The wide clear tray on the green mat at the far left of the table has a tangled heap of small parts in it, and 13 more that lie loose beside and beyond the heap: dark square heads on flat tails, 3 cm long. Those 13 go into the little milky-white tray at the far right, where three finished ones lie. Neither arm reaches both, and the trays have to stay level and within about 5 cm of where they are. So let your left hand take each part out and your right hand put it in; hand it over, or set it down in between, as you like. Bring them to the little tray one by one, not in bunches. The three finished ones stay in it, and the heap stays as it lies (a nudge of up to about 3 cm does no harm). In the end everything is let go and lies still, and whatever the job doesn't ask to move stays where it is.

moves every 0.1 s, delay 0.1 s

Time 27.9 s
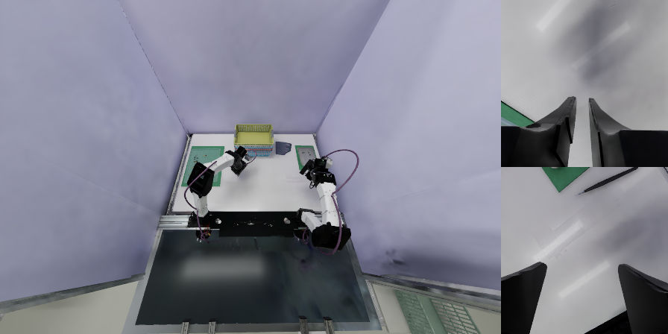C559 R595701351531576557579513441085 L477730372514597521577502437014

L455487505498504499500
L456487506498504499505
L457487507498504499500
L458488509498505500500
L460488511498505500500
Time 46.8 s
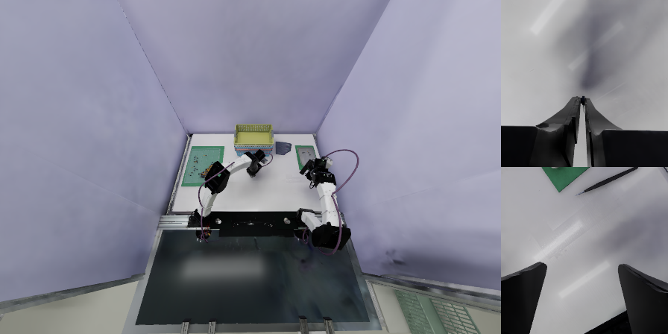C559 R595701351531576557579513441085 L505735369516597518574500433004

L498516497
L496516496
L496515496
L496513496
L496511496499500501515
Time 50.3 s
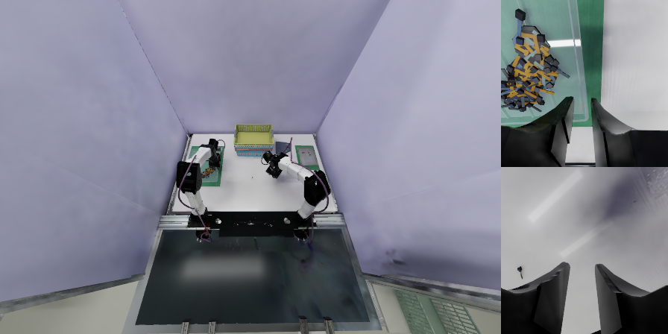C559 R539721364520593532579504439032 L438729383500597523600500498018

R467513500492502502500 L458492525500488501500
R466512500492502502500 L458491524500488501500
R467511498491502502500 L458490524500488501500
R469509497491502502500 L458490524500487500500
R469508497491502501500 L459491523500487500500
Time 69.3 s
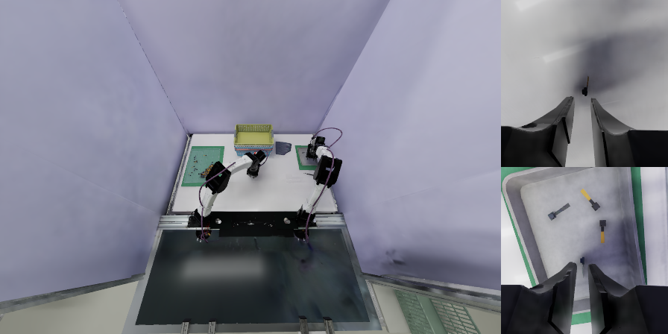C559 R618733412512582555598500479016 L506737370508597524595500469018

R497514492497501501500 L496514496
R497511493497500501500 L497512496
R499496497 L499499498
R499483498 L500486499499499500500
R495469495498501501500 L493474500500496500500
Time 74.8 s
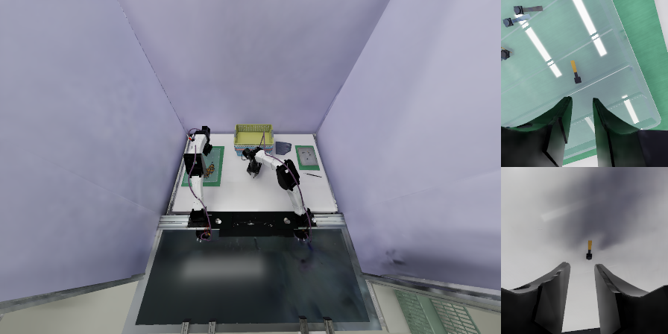C559 R506734373505599515594500466031 L413733420462591518546501589023

R502497497 L494496498
R504499497 L498499497
R503499498
R502500500
hold
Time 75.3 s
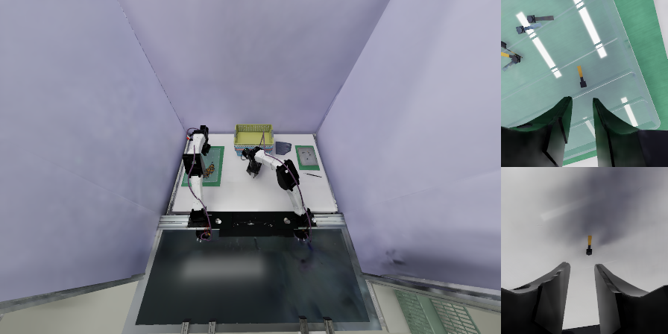C559 R506733372506599514594499465031 L410731420461590517544502590023

hold
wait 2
R503504501 L498503502
R506507501 L496506502
R508511501 L495510503
R511514499 L495513504
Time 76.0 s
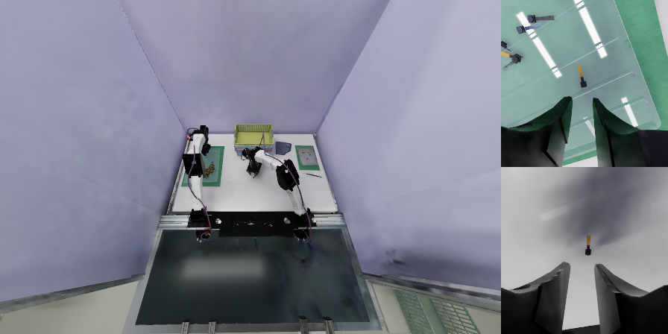C559 R506734371507599514594498465031 L410731420461590517544502590023

R509510501 L495513504
R507507503 L494516503
R504505505 L495517502
R505506504 L496516502
R505506503 L497517501
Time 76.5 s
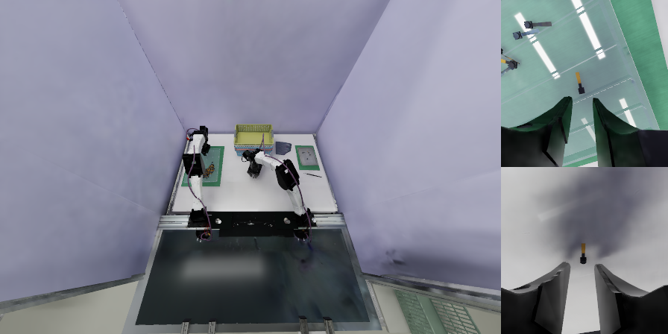C559 R507738371508599513594497465031 L409733421460590518543501590023

R505507503 L498517500
R506508502 L498518499
R506509502 L498517499
R506508502 L498514500
R506506502 L498511500
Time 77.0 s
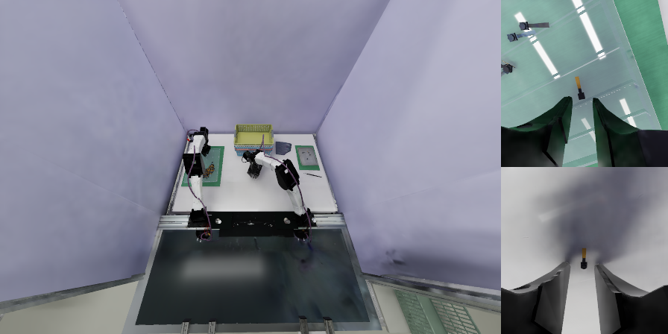C559 R507740371507599514594498465031 L409736421460590518543501590023

R506505502 L498510500
R507505501 L498510499
R507504501 L498510499
R507504501 L499510498
R505503501 L499508499
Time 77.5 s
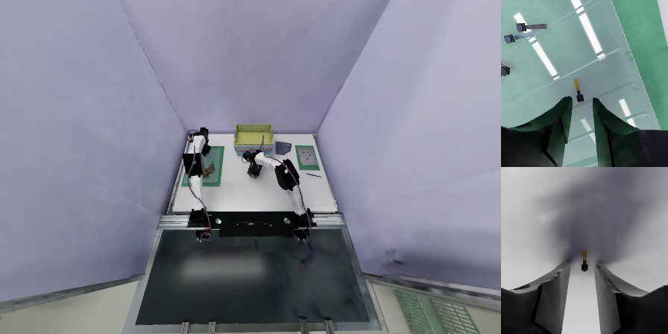C559 R507740371507599514594499465031 L409737421460590518543501590023

R504502500 L500506500
R504502500 L500504500
R504502500 L500504499
R504502500 L501504499
R504502500 L501503499
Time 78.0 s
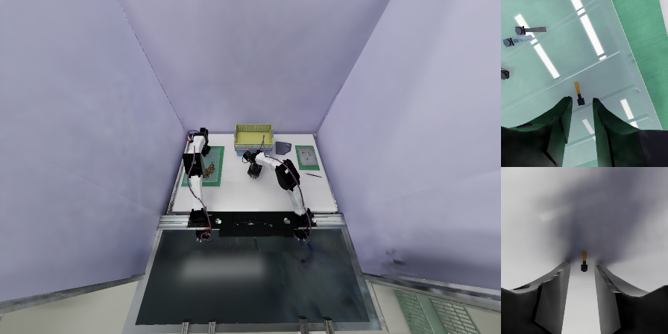C559 R507740371506599515594500466031 L408738421460590518544501590023

R504502500 L501504499
R504502500 L501503499
R504502500 L501503499
R504502500 L501503499
R504502500 L501503499
R504502500 L501503499
R504502500500500498474 L501503499500500500483
R504502500500500498474 L501503499500500500483
R502502500500500499482 L501503497499500500489
R498502500 L500501495
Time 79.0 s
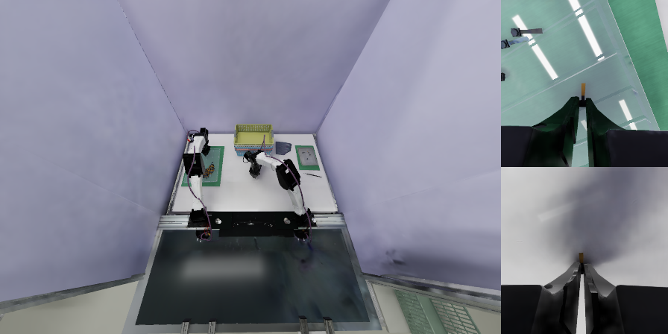C559 R509740371507599514594498466006 L408738422460590520544500590007

R498502500 L501501496
R498502501 L500501496
R498495501 L501495496498500500506
R498489501 L501489496
R498484501 L500484496
R498479501 L501479496
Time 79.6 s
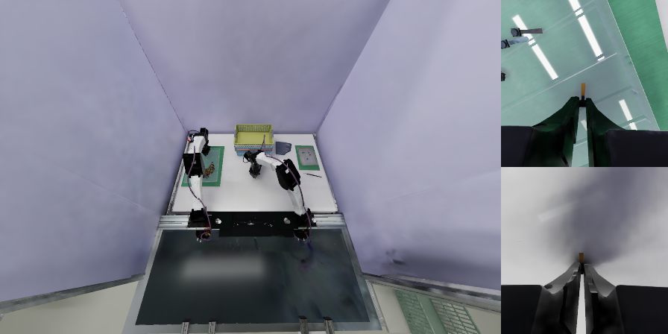C559 R509740371507599514594498466006 L408738422460590519544500590007

R497480502 L501479496
R495480502 L501480497
R494482502 L500480499
R493483502 L500480501
R493483502 L500480502
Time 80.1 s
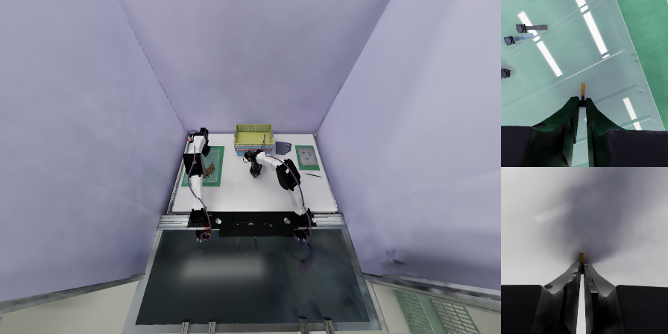C559 R510740371509599514594496465006 L409738420461591516544503590007

R492483502501500503500 L500480502
R493485502 L500480504503500500500
R494488501 L500482506504500500500
R496493498 L500487504504500500500
R497495497 L500493502
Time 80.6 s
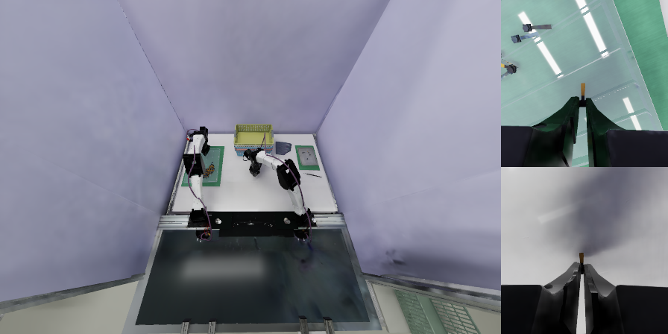C559 R509737372508599515594497465006 L409735420461590516544503590007

R497496498 L500494501
R497496499 L500494501
R497497500 L500494501
R497496500 L500494502
R498497500 L500494504
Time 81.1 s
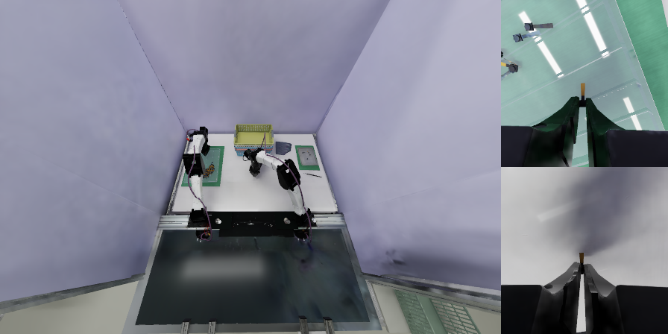C559 R509736372508599514594498465006 L409735420461591516544503590007

R498497501 L500496504
R498499500 L500499502
R499501500
hold
hold
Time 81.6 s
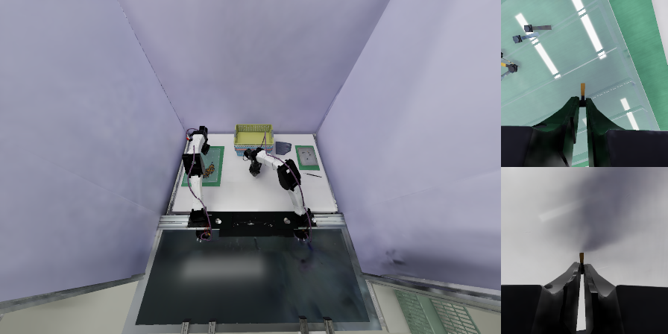C559 R509735372507599514594499465006 L409733421461590518544501590007

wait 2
R507494500 L504495496499503500500
R514487499501499499500 L509488492499505500500
R527483498 L519485483499510500500
R541482497 L526483478500513501500
R551488498500498498500 L534486476501517501500
R556494501500498497500 L540489480503519500500
R553499503500496497500 L541495482503520500500
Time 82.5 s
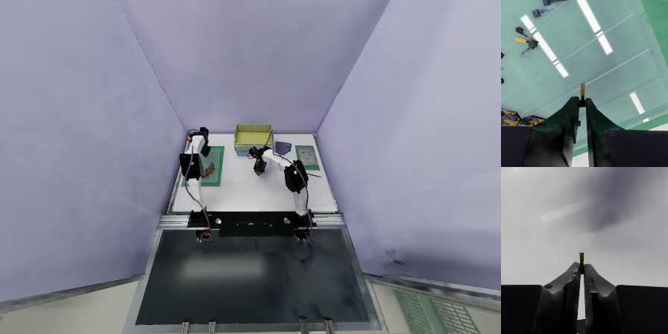C559 R518727370506598516594500465006 L414728411462591520553503585007

R550502503501495497500 L539499482502519500500
R548502505501494498500 L538501483502519500500
R549502507502495498500 L538500483501519500500
R549502510502495498500 L539501482501519500500
R549503510501495498500 L540500482501519500500
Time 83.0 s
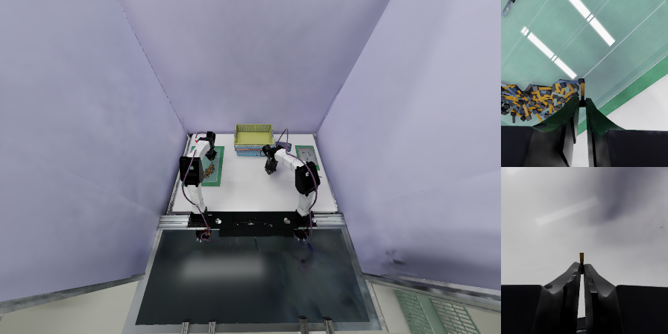C559 R537725371507598518594500466006 L427726401468590528570502571006

R549504511501494498500 L540502480501519500500
R548505511500494498500 L540503480501519500500
R547505513500494499500 L540503480501519500500
R546504514501493499500 L541504481500519500500
R545504515501493499500 L541504481500519500500
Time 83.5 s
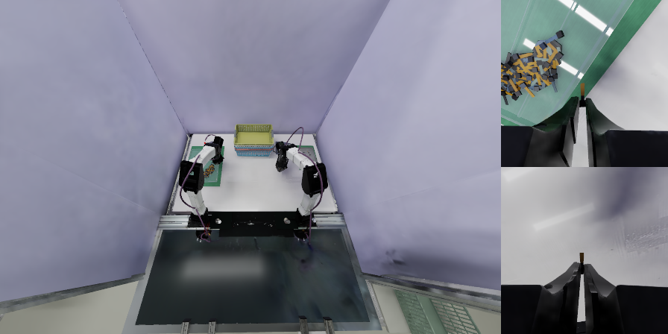C559 R555724376507598520594500466006 L441725392476590536584501554006

R544504516501493499500 L542505481500519500500
R543504519501493499500 L542505480500518500500
R542503522501493499500 L542505481500518500500
R541502527501493499500 L542505483500518500500
R540504531501494499500 L542505483499518501500
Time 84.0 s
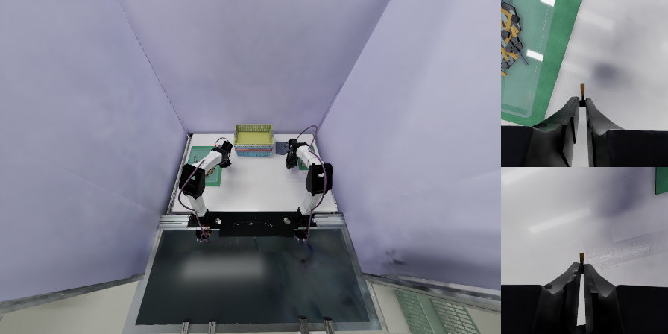C559 R572722381507597523595500469006 L456725384484590541594501535006

R540510530499494499500 L543506483499518501500
R540514527498494500500 L544506483499518501500
R540514526497494500500 L544506484499518500500
R540513527497494500500 L543506485499518500500
R539513527497494500500 L543506486499518501500
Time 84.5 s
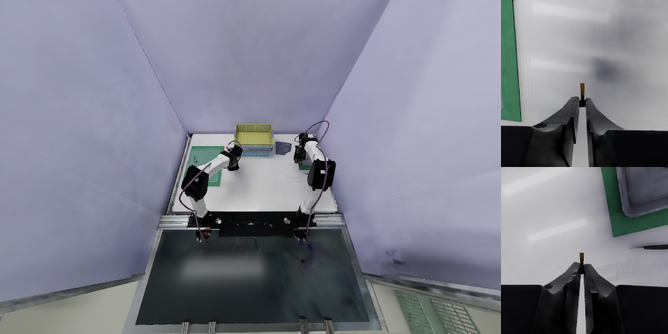C559 R588720393508596527596500471006 L472725377493590543599501514006

R538515526497494500500 L545507488499518501500
R538516525497494500500 L547508490499519501500
R538517525496494500500 L549509493500518500500
R536518526496494500500 L546512495499517501500
R534520524496495501500 L543513496499516501500
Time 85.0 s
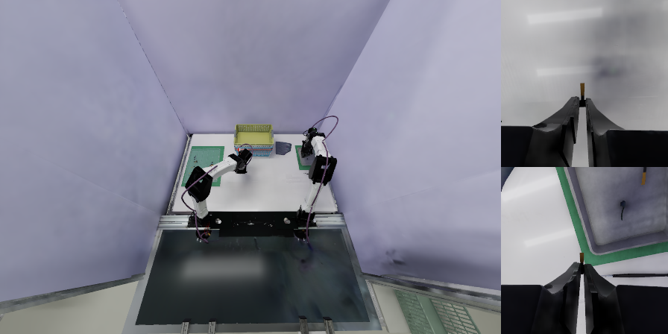C559 R602719405508595530596500473006 L487725371503590544600500492006

R529522519495495501500 L538513499499514501500
R525523515495496502500 L534513500499512501500
R521523511495496502500 L530514500499510501500
R518524509495496502500 L527515500499509501500
R515525506495496502500 L524516499499508501500
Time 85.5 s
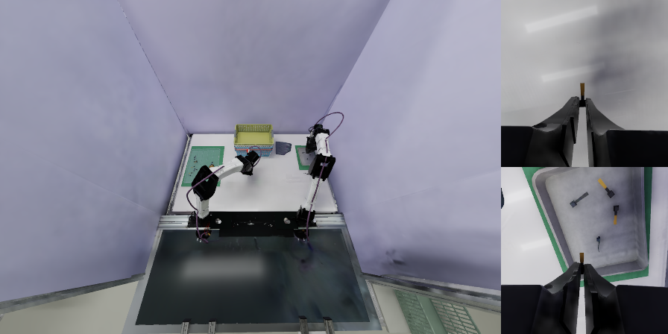C559 R612720414508594532597500476006 L497726370509590543598501479006

R514525505495497502500 L521515500499508501500
R511526502495497502500 L520515501500507500500
R510525502495498502500 L519515501500506500500
R508524499495498502500 L516514502500505500500
R508524500496498502500 L515516501499504501500
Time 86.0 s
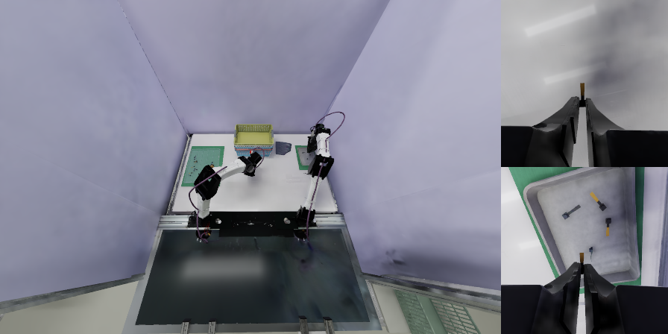C559 R616722417508595532597499477006 L501728369511590543596501473006

R508526499496498502500 L514518501499504501500
R508528500496498502500 L513519500499504501500
R508531501496499502500 L513519501499504500500
R507529501496499501500 L512517500499503500500
R506525501497499501500 L510517499499503501500
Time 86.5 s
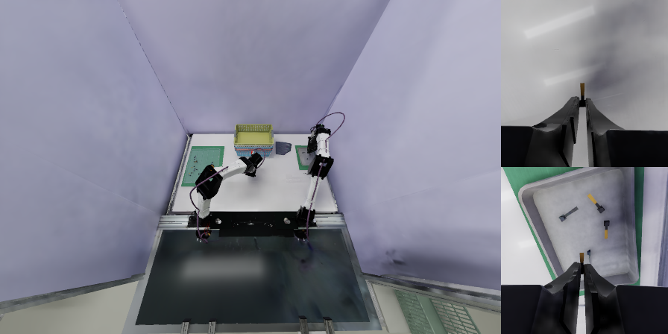C559 R617724417507595530598500478006 L503730370512590543596500472006

R506521502 L508517498498503502500
R507521502 L507517498498503502500
R507521502 L507517497498503502500
R506520502 L507517497498503502500
R506519502 L506515497498502502500
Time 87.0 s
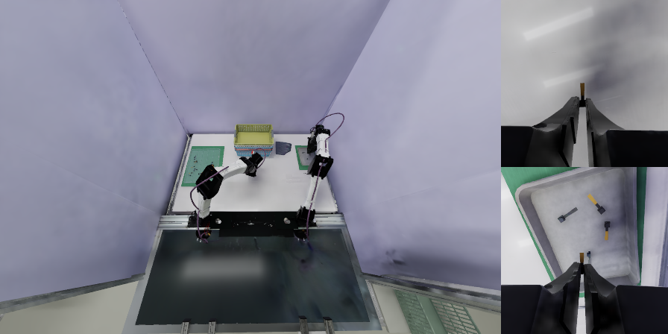C559 R617726417507595529598500478006 L504731370513590543596500471006

R504514501 L505508499
R502505501 L503501501
R501498502 L502496503
R499497501 L502495503
R498497500 L502495503
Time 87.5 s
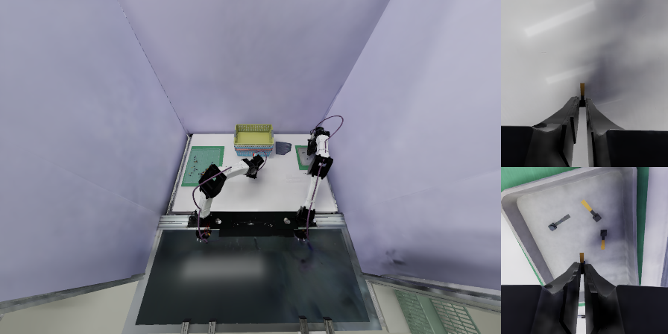C559 R619731417506596528598500479006 L505735369511591540595502469006

R498497500 L502495502
R498497500 L501497501
R498497500
R499497500
R499498499
R499497500
R499498500
R499504499 L499504500
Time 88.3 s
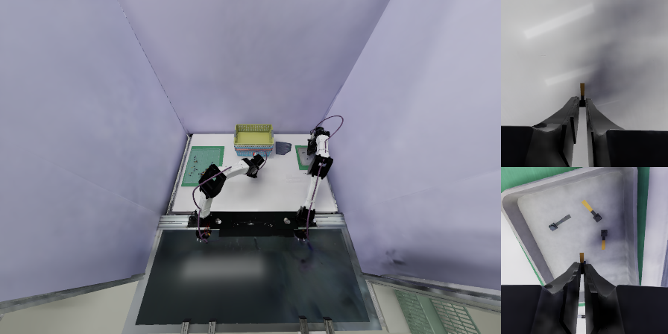C559 R619731418506596528598500479006 L505734369512590541595501469006

R498512497 L499509500
R498516497 L499512500
R499510499 L498515499
R501496506505500499500 L496518497
R501498505504500499500 L494520496
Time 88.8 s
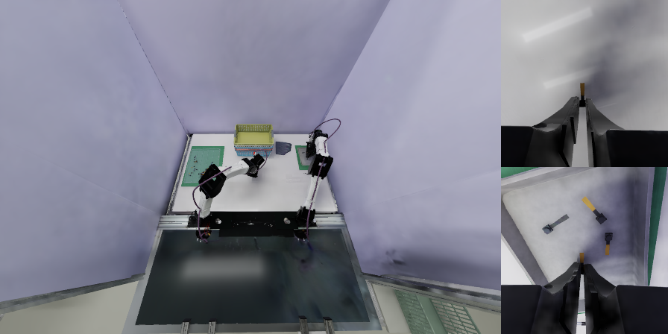C559 R618737416505597525598500479006 L506734370514589543595500469006

R500496503504500499500 L494520495498500502500
R500496502503500499500 L494519496498500502500
R500494502503500499511 L494518495498500503514
R500494502502500500511 L494517495497500503512
R500494501502500500509 L494516495497500503510
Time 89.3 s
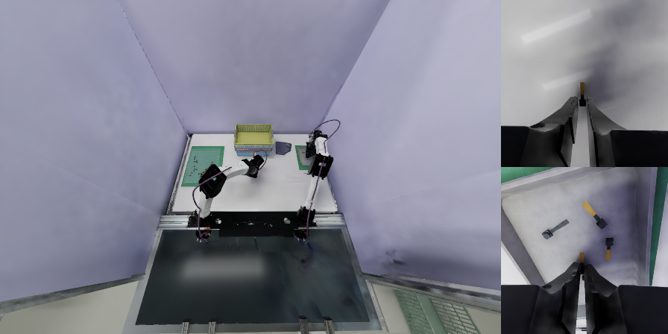C559 R618738417505596526598500479011 L507735371515589543595499469013

R500494501 L494516495497500503500
R500495501 L494515495497500503500
R500495501 L494513495498500503500
R500484500 L495500496
R500474500 L497485498
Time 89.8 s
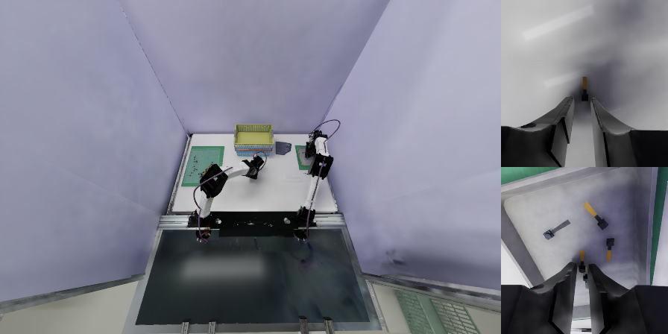C559 R618738417505596527598501479015 L505739370513590542595501469018

R496462496502500499500 L491472501500503500500
R491453492 L484462503499506500500
R480464479498501500500 L472460506500510500500
R470474471496501501500 L465459510501512498500
R463490464494502501505 L459464512501514498500
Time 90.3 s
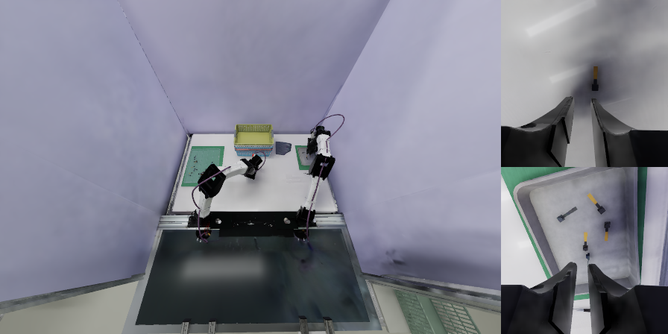C559 R616725415506595531598501480015 L501735369513591539593502464018

R463498466495503501505 L455475508500515499500
R466503471498504500506 L456484505499517500500
R469503476500505499500 L457487503499518500500
R470502477500505498500 L459485505500519499500
R469501480501505498500 L461483507501519499500
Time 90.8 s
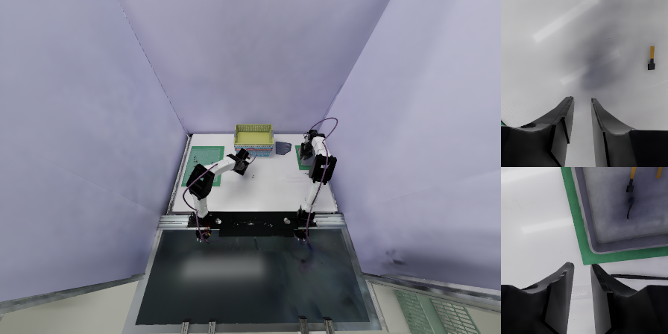C559 R599723400502597524598503480022 L483731374518592535587502451018

R468502480500505498500 L461483507501519498505
R468504479500506498500 L460485506500519499505
R468505478499506498506 L459488503499519499500
R467505478499506498506 L459489502499519499500
R467505478498506498506 L460489500499520499500
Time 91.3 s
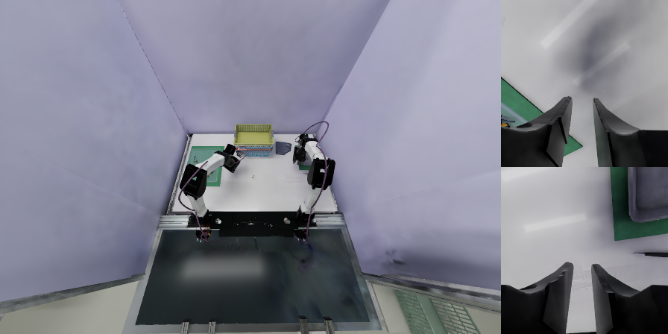C559 R585723390503597524598502479025 L467730379523592531578502437023

R466505479498506498500 L460488500500520499500
R466506479498507498500 L461487500500520498500
R466507479498507498500 L461487501500520498500
R465508480498507497500 L462487503500520498500
R465507481497507497500 L463486505500520498500
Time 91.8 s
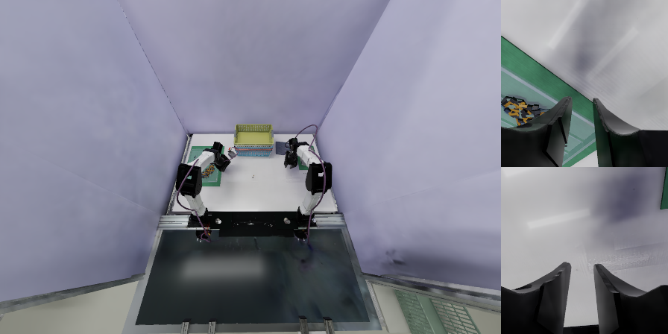C559 R569723381503597523597503477029 L449730381527593524565501424023

R464508483497507497500 L464486508500520498500
R464508483497507497500 L464490507499520498500
R464509483496507497500 L464493504498519498500
R464508484496507497500 L464493503498519498500
R464508485496507497500 L464492503498519497500
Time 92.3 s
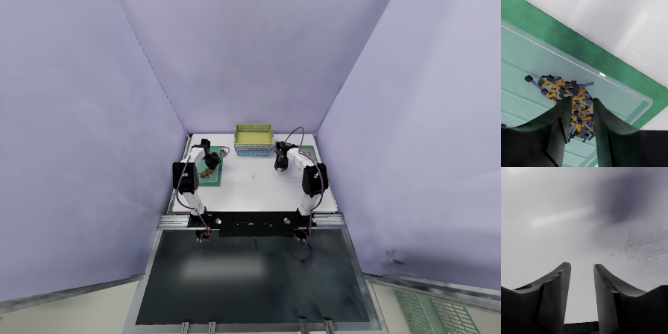C559 R551724376502597522597503476029 L432729386529594519550502413023

R464509487495508496500 L464491504498519497500
R463509491495508496500 L464492503498519497500
R462510494495508495500 L464492501498519497500
R462514496494507495500 L465492500498519497500
R463516495494507494500 L465491500498519497500
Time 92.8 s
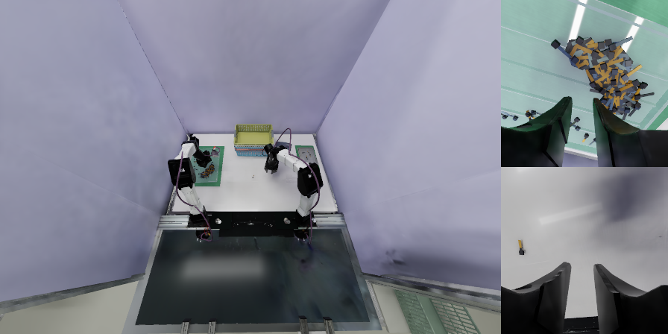C559 R533723372500598522596505473029 L415729390530594514533503406023

R464516497494507494500 L468492499497517497500
R466515498494507494500 L471492498497516497500
R472515499495507493500 L477493496496514496500
R477516500495506493500 L480493494496513497500
R484517499495506493500 L484494493496511497500
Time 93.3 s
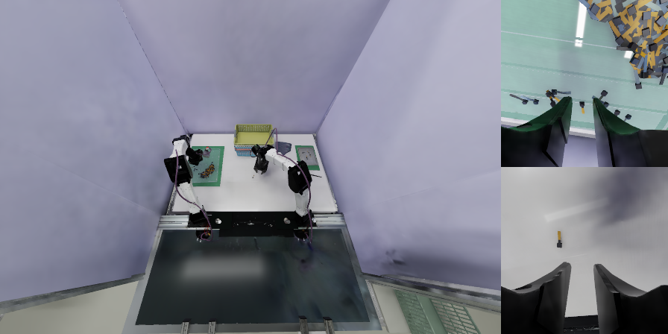C559 R516724372500598520595506471029 L401729395531595509516503401023

R488518500495505493500 L487494491496509497500
R492519499495504492500 L489495491496507497500
R494520500495504492500 L490496491497506498500
R496520499496503492500 L492496492497504498500
R498521499496503492500 L493497492497504498500
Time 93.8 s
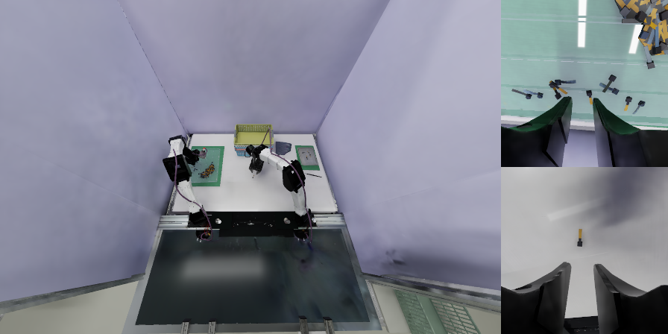C559 R508726372500598519595506468029 L395730395533594505507503400023

R502519499496503493500 L496495493497502498500
R503520500497502493500 L496496492497502498500
R503521500497502493500 L496497492496501498500
R503524500497502493500 L496499492497501498500
R503526499497502493500 L497501492497501498500
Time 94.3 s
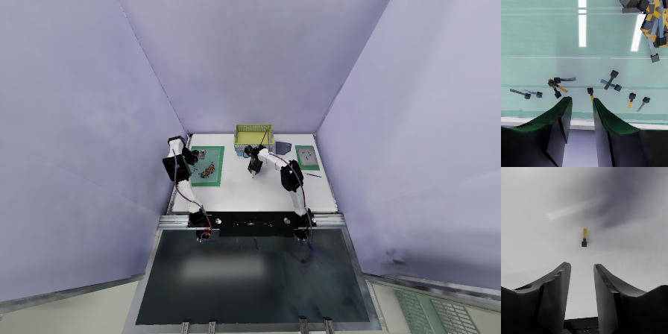C559 R507727372501598518594505467029 L394732396533594504503503400023

R504525500497502493500 L498499491497500498500
R504522500497502493500 L499498492497500498500
R506522500497502493500 L500498492497500498500
R506521500497502493500 L500498492497499498500
R506520500497502493500 L500497492497499498500
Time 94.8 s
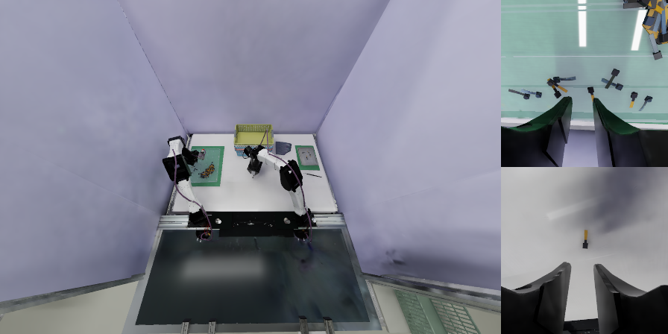C559 R506728372501599517594505467029 L393732396533595503502503400023

R506520500497501493500 L500497492497499498500
R505518500498501494500 L500497492497499498500
R504510500499501495500 L501497493497500498500
L502497495
R500496501 L502498498
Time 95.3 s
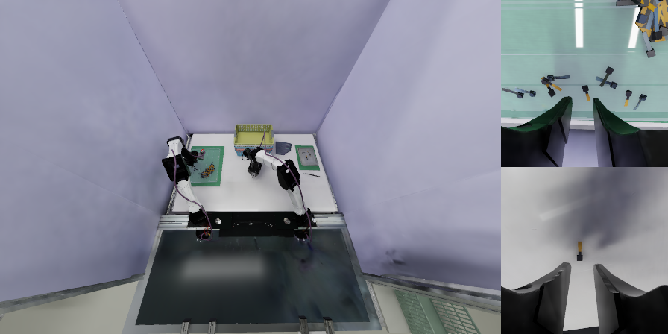C559 R507734372506599515594499466029 L392732394533594501503500400023

R501497500 L501497501
R502499498 L501498502
R501500498 L501498503
L501500502
hold
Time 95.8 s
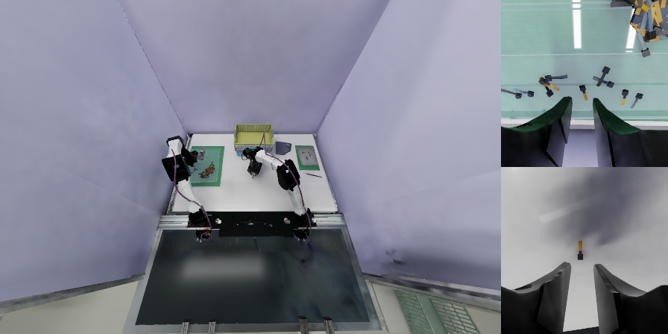C559 R507733372507599515594498465029 L393732393534594500503499400023

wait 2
R498506498 L500506501
R496510496 L499510501
R495514495 L499514501
R497514495 L500513501
R499516497 L501515499
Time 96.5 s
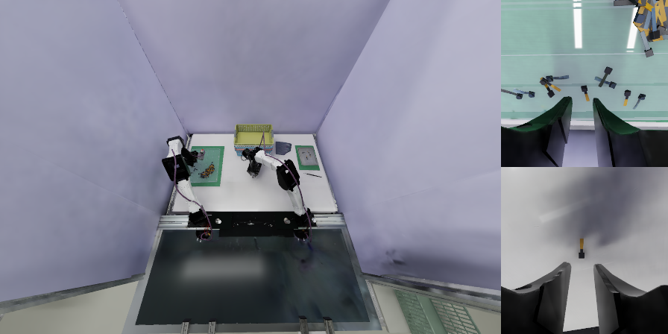C559 R506734371507599515594498466029 L392733394534594501502500400023

R500516499 L502515499
R501516500 L502514499
R502517499 L502514499
R502517499 L501514499
R502517499 L501515498
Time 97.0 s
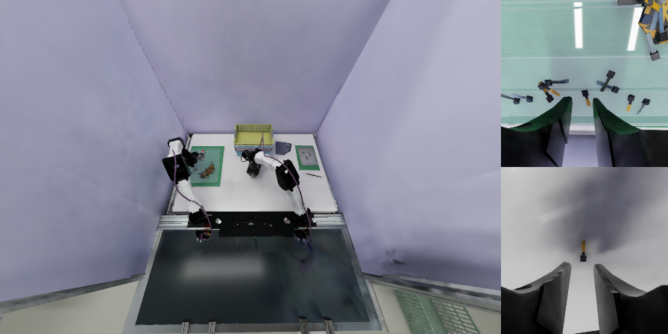C559 R506736371507599516594499466029 L392735394534594501502500400023

R502517499 L501514498
R501515499 L502512498
R502513499 L502510498
R502511499 L502508499
R502510499 L502508498
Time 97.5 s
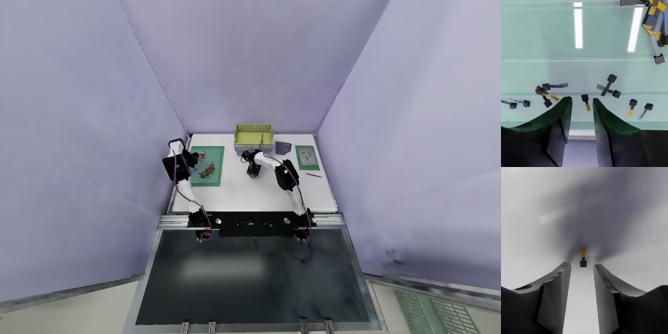C559 R506738371507599516594499466029 L392737394534594501502500400023

R502510498 L502508498
R503510498 L501506498
R502509498 L501504499
R501506499 L501504499
R500502501 L501503499
